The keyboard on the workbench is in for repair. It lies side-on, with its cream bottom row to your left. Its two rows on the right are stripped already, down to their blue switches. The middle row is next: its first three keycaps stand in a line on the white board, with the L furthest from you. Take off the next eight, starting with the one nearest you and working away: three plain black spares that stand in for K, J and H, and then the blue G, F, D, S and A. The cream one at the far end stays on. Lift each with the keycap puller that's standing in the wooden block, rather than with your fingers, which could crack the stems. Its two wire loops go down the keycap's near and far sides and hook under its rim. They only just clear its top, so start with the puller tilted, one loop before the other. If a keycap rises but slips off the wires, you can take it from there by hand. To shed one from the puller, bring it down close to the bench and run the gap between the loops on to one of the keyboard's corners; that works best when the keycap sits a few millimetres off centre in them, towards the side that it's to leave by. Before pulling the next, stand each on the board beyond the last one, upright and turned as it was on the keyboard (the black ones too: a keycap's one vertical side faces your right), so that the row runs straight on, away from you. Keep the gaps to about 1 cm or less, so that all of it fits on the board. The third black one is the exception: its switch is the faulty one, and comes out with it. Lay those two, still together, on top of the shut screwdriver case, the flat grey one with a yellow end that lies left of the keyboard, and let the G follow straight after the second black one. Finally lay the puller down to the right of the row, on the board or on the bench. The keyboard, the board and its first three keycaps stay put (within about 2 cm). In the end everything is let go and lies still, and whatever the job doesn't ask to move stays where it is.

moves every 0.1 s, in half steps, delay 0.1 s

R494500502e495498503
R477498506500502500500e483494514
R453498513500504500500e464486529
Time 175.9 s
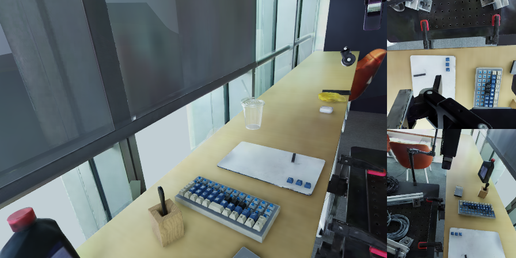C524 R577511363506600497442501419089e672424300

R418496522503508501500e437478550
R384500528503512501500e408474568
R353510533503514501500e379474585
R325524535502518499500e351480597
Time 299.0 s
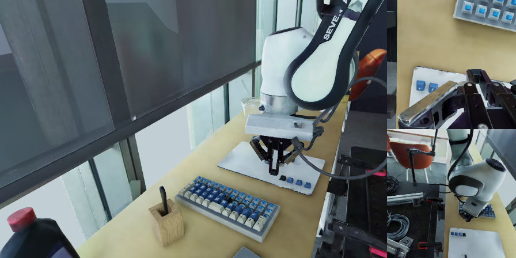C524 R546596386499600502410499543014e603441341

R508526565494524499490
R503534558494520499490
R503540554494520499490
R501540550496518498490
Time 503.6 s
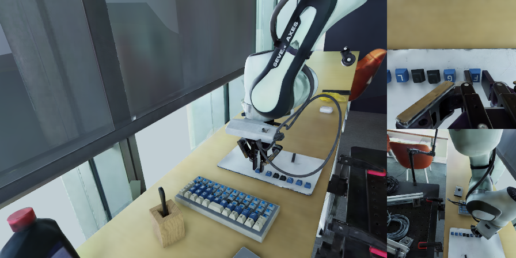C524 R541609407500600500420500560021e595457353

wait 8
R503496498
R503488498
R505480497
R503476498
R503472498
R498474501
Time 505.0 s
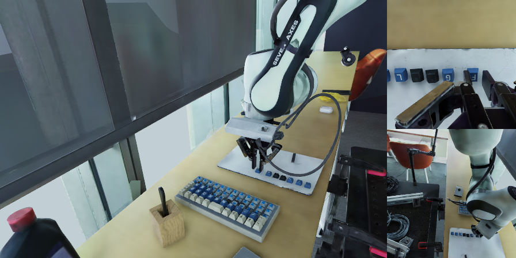C524 R540608407499600500420499560022e595457353

R495478503
R486484512
R475492520
R469500526
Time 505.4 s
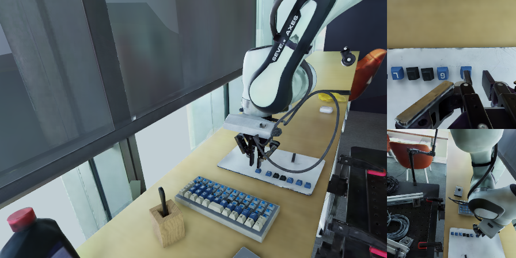C524 R539606408498600501420498560022e595456353

R469512529
R475526524
R484536518
R493536512
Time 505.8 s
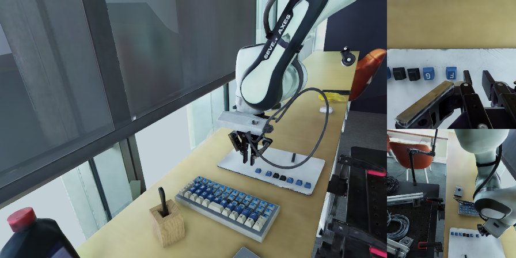C524 R534605411498600501419498559022e594458353

R500532507
R507522503
R509514499
R512508497
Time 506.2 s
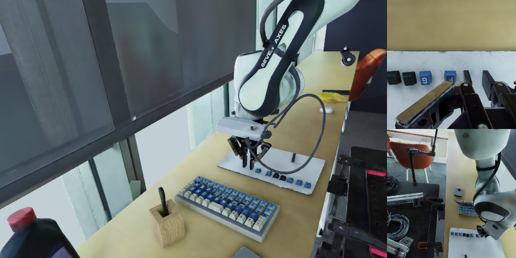C524 R534609411499600500419499559022e593461354

R515504494
R520502491
R524500489
R522498490
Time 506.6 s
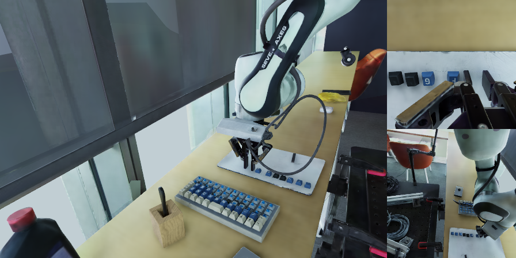C524 R535610410499600500419500559022e593461354

R519496492
R514492493
R511490495
R511490495
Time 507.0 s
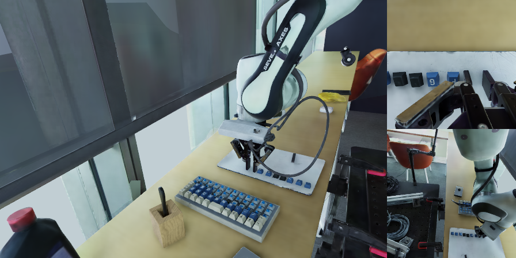C524 R537611410500600500419500559022e593461354

R509490496
R509490496
R509492496
R506494498
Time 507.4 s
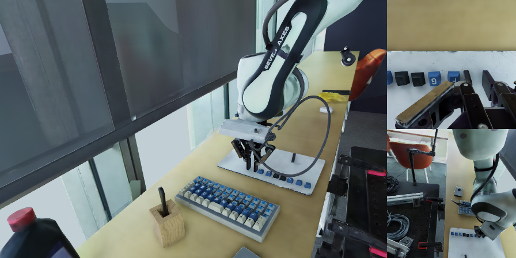C524 R537610409500600500420500559022e593460354

R504496499
hold
hold
hold
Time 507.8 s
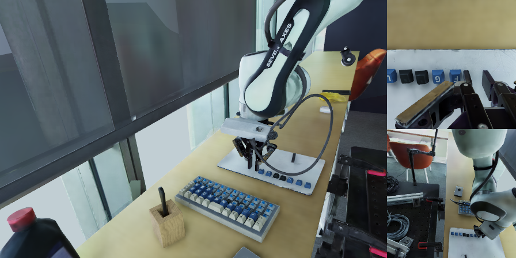C524 R538609409500600500420500560022e593459354

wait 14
R497496502500500500506
R495488503500500500506
R495474503500500500505
R493462505
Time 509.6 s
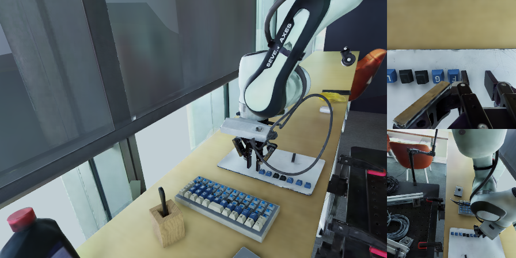C524 R538609409500600500420500560028e594459353

R497444502
R499432498
R493436483496492498500
R489446469495486496500
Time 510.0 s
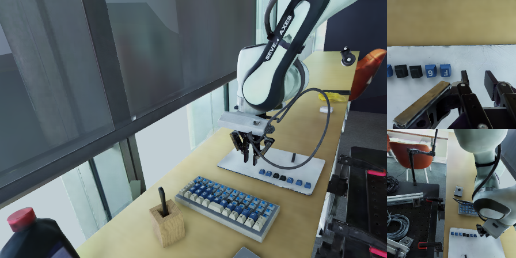C524 R536604411498600502420497560028e594457352

R474454448497472495500
R462456434497462495500
R467464438495466496500
R463460436495462496500
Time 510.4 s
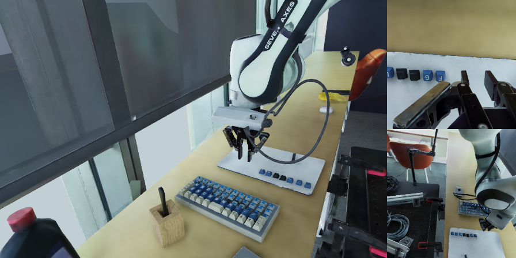C524 R530598406498600502414497551028e595454349

R460458438495458496500
R467460448495462496500
R459458443495460496500
R453456442495458496500
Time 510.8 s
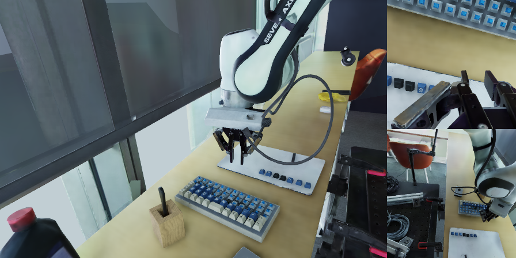C524 R522595397498600502407498536028e594452345

R459460451497462495500
R455458448497460495500
R453458445497458495500
R458462453497462495500
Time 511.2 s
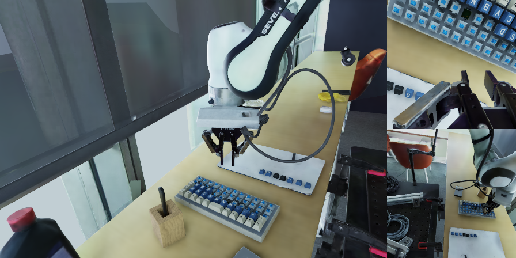C524 R514590390498600502402498519028e594451342

R455460448497460495500
R451458446497456495500
R458462453497462495500
R455458451497460495500
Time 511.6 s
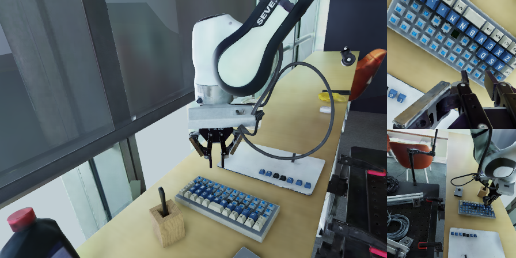C524 R506586382498600501400498501028e593451340

R452458451498458494500
R459462458498462494500
R451462453499460496500
R447464451498456497500
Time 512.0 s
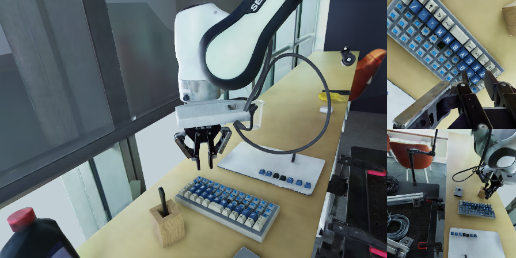C524 R498581374498600501401498484028e592451338

R455470458498462497500
R451470456498460494500
R445472455498458494500
R449476460498462494500
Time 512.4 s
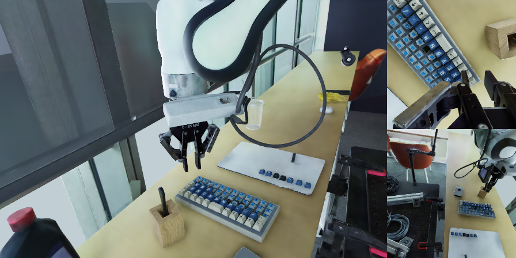C524 R490575365498600500407498465028e590451336

R447486461499468496500
R452496465499474496500
R457502469499478496500
R463504474499482496500
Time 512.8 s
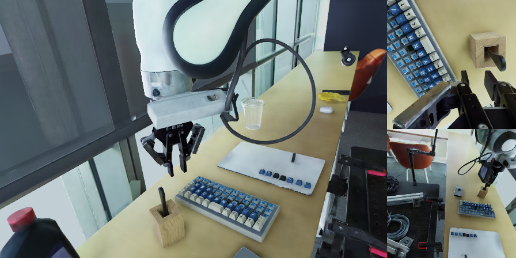C524 R483573359498600500411498454028e588454334

R474502486499486496500
R477502491498490494500
R482502495498492494500
R484502494499492496500
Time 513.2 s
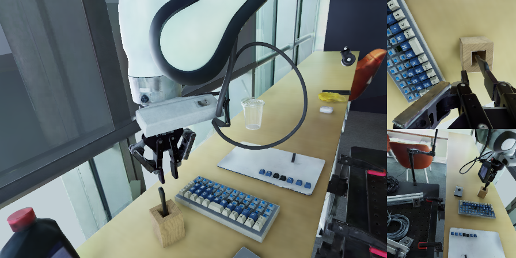C524 R479574355498600500413498451028e586457333

R483504492499494496500
R484504491499494496500
R486504490499494496500
R488504493499496496500
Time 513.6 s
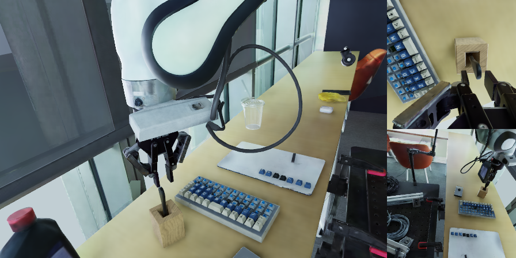C524 R476575353498600500414498450028e584459333

R493502497499496496500
R497500502499496496500
R499498506499498496500
R501496504499498496500
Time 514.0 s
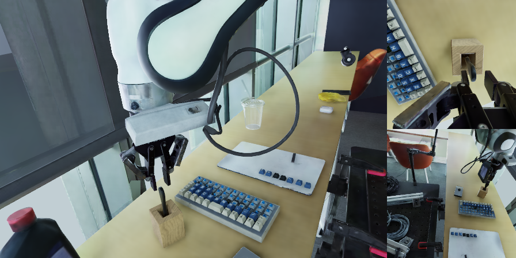C524 R475576352498600500414498449028e583460332

R501496504498498494500
R502496503498498494500
R501496504
hold
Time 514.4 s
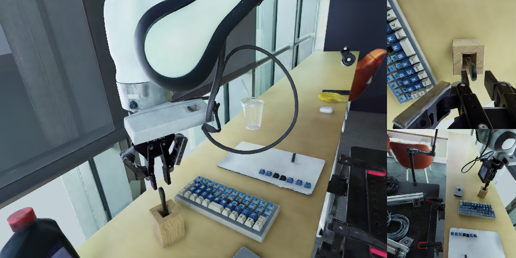C524 R476575352500600500414500449028e583460332

hold
hold
hold
hold
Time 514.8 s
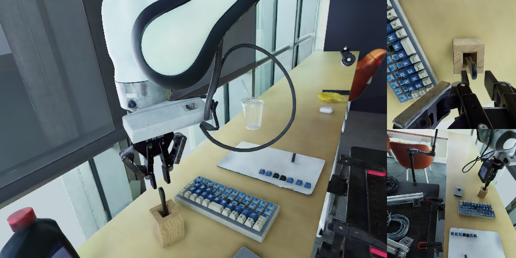C524 R475575353500600500414500449028e583461333

hold
hold
hold
hold
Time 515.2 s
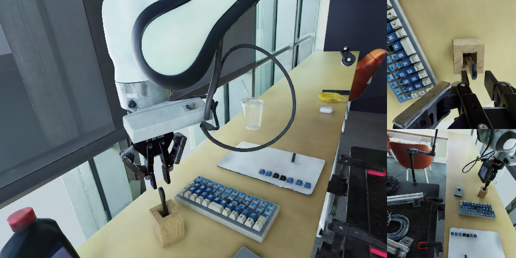C524 R475576353500600499414500449028e583461333

hold
R500510500
R498522501500498500500
R498538501
R497546502
R492548503
R489540505
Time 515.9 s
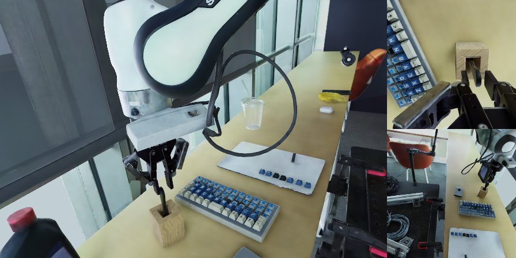C524 R477581352503600499415502448028e582463334

R486532505502500506500
R485526506502500506500
R485524506503500505500
R487522506503500505500
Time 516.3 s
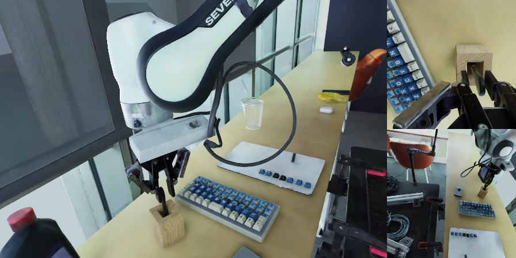C524 R477584352503600498415501448028e581465334

R486524505503500505500
R486524505502500506500
R486518505502500506500
R486512505502500506500
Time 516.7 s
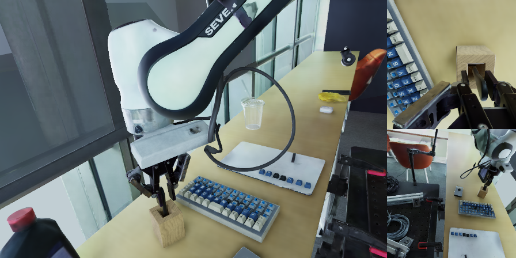C524 R477587352503600499415502447028e580467334

R486506505502500506500
R487504506502500506500
R491504504
R495504503
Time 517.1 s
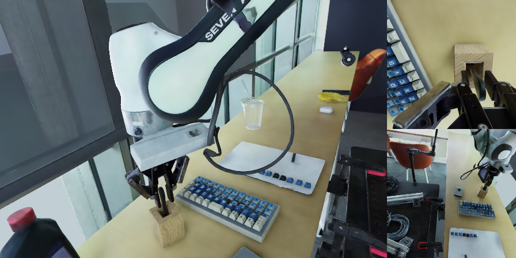C524 R475588353501600499415500447028e580468334

R498504504
hold
hold
hold
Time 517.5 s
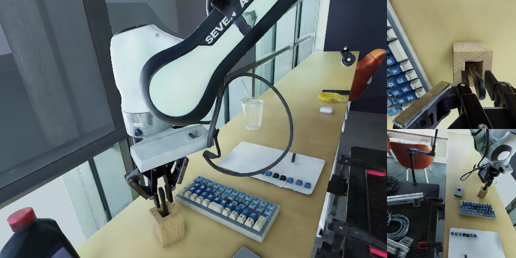C524 R475588353500600499415500447028e580468334

hold
hold
R501498497502500499473
R501498497502500499473
R502498499502500499475
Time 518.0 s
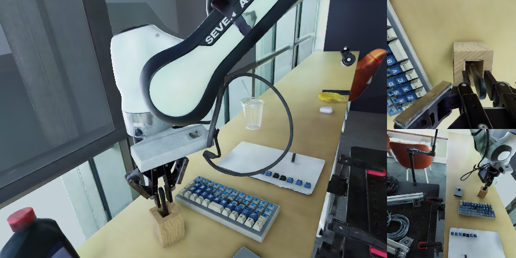C524 R475588353500600499415500447021e579468334

R502498499502500499484
R503498501500500500492
R503498501500502500492
R503498501500502500493
